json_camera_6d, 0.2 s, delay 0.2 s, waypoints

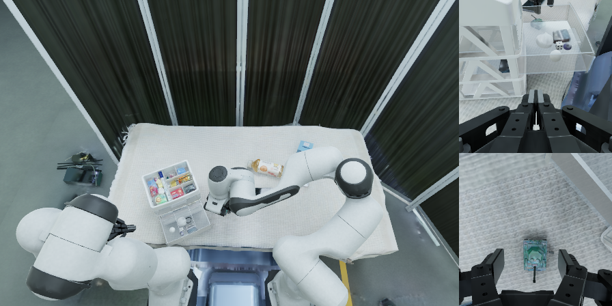R -32 260 1227, 3 56 83, -93 -29 22, 56. L -415 318 1107, 77 8 63, 35 77 -53, 1. Camera 1243, -2 -56 -83
{"right": {"position": [-0.032, 0.260, 1.227], "rotation": [-0.362, 0.776, -0.517, -0.932, -0.286, 0.223], "gripper": 0.056}, "left": {"position": [-0.415, 0.318, 1.107], "rotation": [0.524, -0.636, -0.567, 0.355, 0.768, -0.533], "gripper": 0.001}}

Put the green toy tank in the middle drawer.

{"right": {"position": [-0.032, 0.273, 1.255], "rotation": [-0.361, 0.774, -0.520, -0.932, -0.287, 0.219], "gripper": 0.056}, "left": {"position": [-0.415, 0.318, 1.107], "rotation": [0.520, -0.638, -0.568, 0.360, 0.766, -0.532], "gripper": 0.000}}
